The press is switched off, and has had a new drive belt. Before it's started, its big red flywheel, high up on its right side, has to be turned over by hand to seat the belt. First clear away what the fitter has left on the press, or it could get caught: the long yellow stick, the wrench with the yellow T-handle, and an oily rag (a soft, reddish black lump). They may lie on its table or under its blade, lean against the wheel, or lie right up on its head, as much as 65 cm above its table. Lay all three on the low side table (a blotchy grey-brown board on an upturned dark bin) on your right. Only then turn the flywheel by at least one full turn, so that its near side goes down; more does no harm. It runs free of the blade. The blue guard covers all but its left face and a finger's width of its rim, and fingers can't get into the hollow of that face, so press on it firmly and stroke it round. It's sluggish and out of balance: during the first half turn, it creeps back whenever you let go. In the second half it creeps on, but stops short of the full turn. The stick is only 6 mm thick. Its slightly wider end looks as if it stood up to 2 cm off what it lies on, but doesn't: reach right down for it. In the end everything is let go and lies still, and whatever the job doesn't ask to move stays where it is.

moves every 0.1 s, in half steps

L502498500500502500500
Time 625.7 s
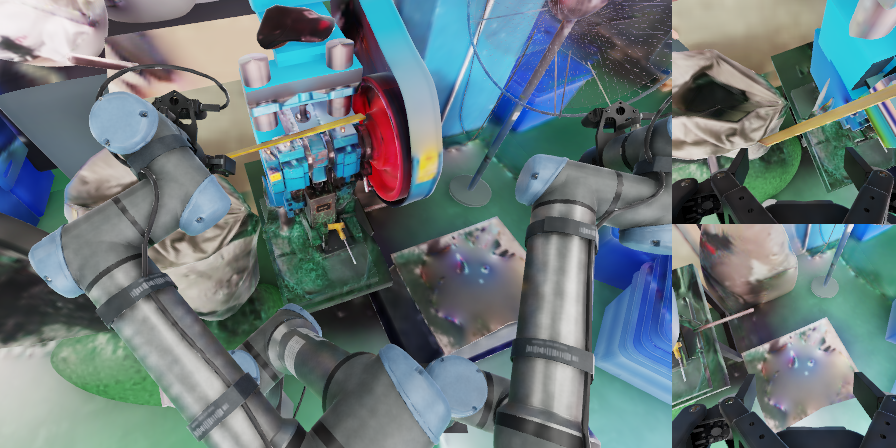C557 R620647371501587549600499498087 L432644372497586550600504499087

L506496505496512502500
L513490509494524503500
L519486516490538505500
L524482518488548505500
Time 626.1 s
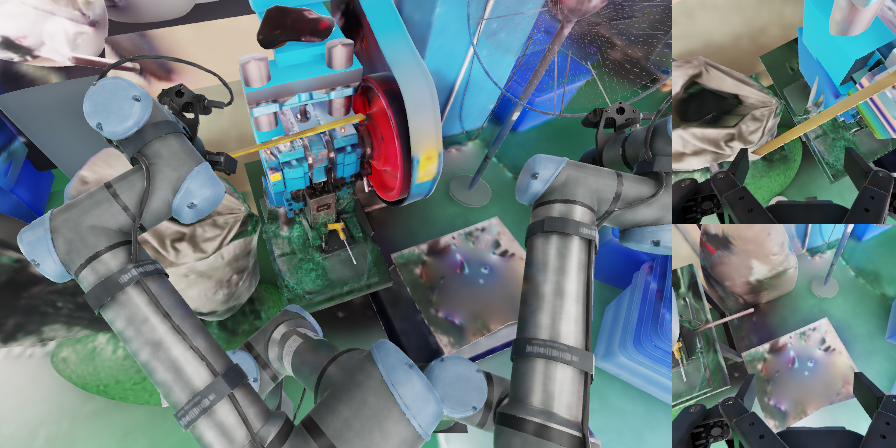C557 R620647371501587549600499498087 L434643373503589546598506482087

L530480521485556507500
L536478523485564507500
L540478524488568505500
L540478524488570503500
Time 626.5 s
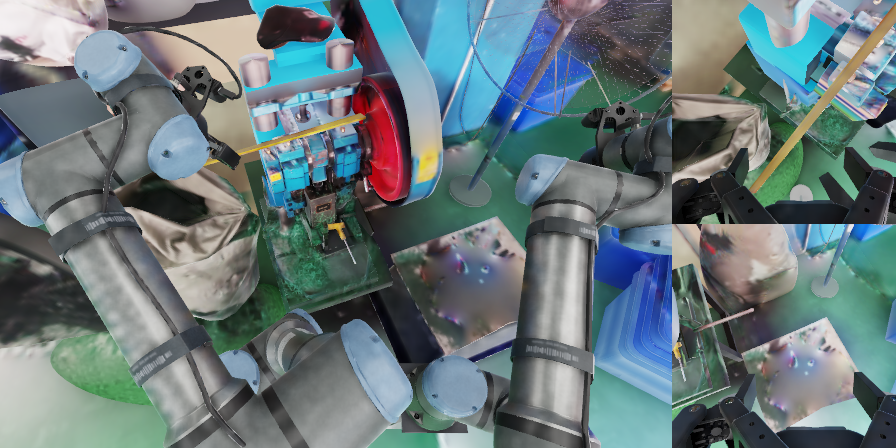C557 R620647371501587549600499498087 L441639378516593534583506445087

L540480524490570501500
L540482522490568501500
L538484519492564499500
L537486517494558497500
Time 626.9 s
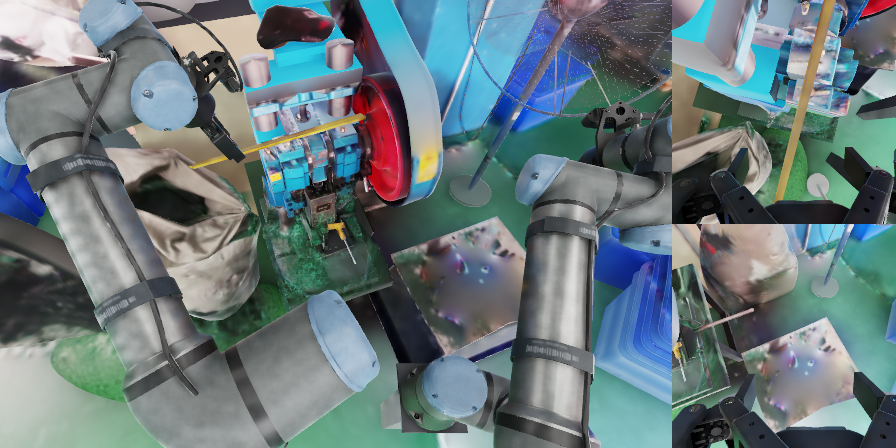C557 R620647371501587549600499498087 L448635381527594520553502415087

L529490515496548498500
L523492512498536498500
L515496507498522498500
L508498503500510498500
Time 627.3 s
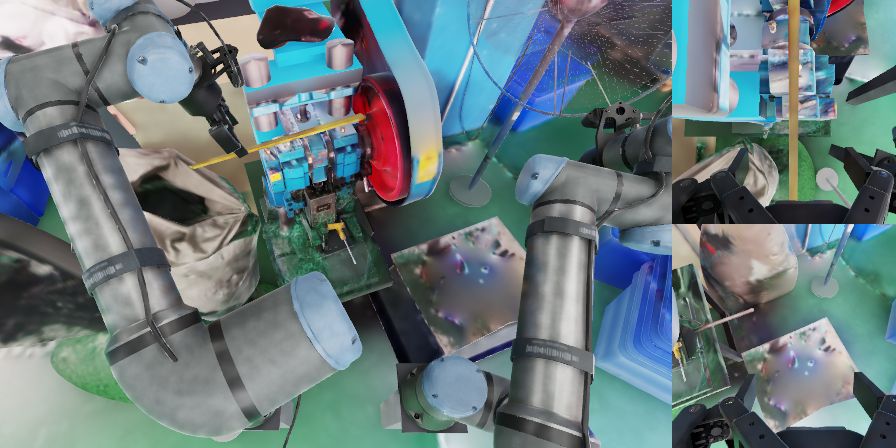C557 R620647371501587549600499498087 L452634383532594512534500406087

hold
hold
hold
hold
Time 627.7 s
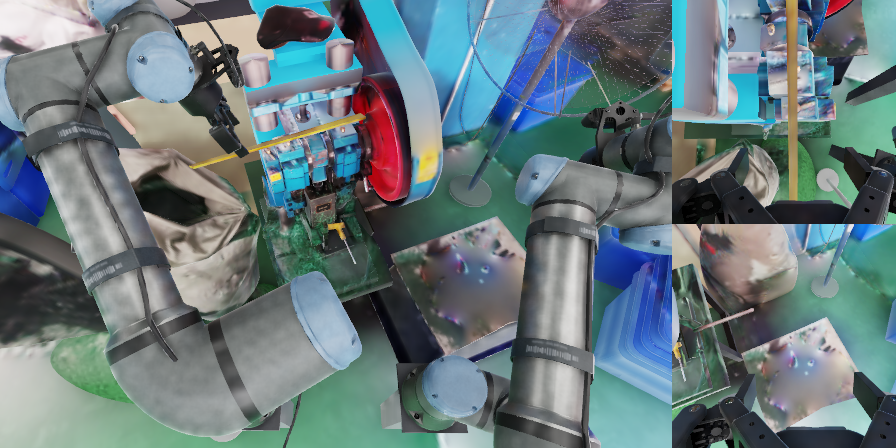C557 R620647371501587549600499498087 L452634383532594512534500406087

L502508502500500500460
L506518503500500500460
L510526503500500500460
L510524503500500500471
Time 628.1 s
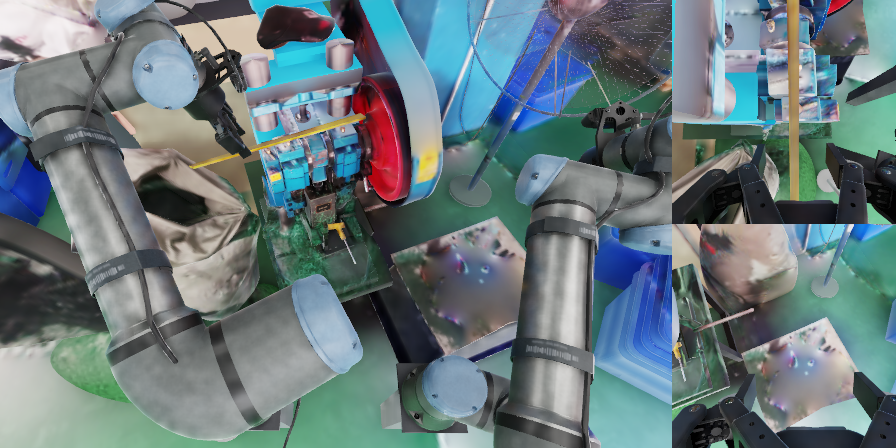C557 R620647371501587549600499498087 L453637384532594512534500406053

L510524503500500500485
L510524503
L512524503
L512524503
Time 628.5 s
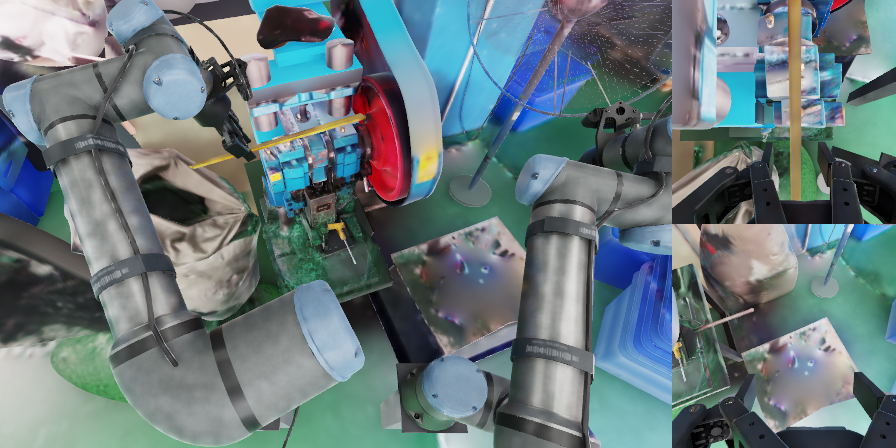C557 R620647371501587549600499498087 L454642384532594512534500406044

L510524503
L510526501
L508516501500500500460
L506506501500500500460
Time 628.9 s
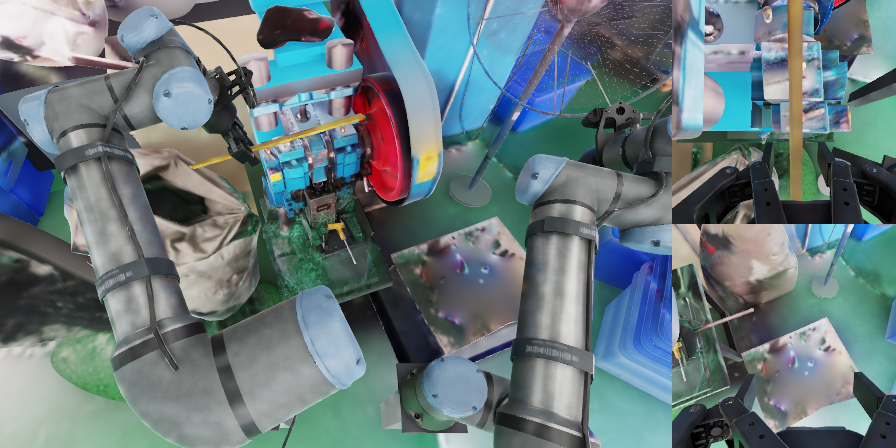C557 R620647371501587549600499498087 L456646385532594512534500406037

L502498500500500500460
L500498500500502500470
L500500500500502500485
L500500500500500500489
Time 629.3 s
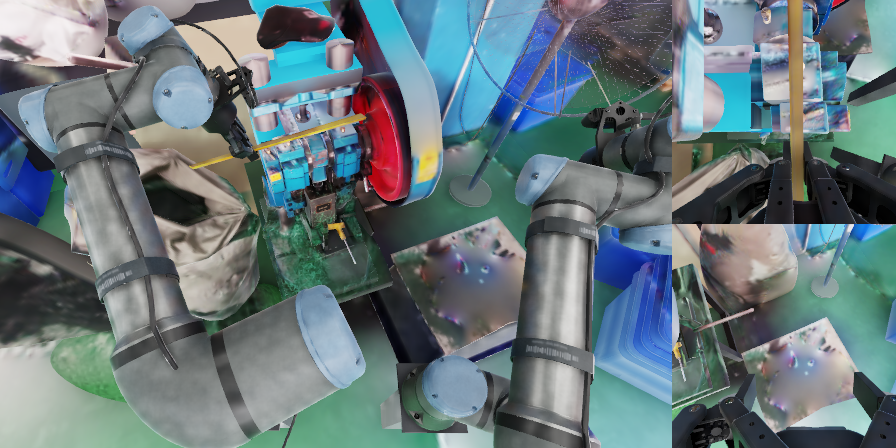C557 R620647371501587549600499498087 L456645385532594512533500406011

L500500500500500500489
L500500500500500500489
hold
hold
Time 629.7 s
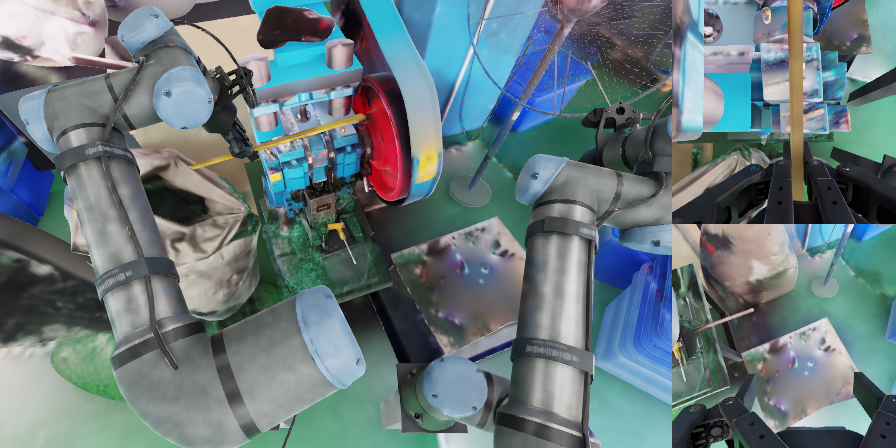C557 R620647371501587549600499498087 L456645385532594512534500406011

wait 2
L498488496
L497478494
L495468490
L497472492
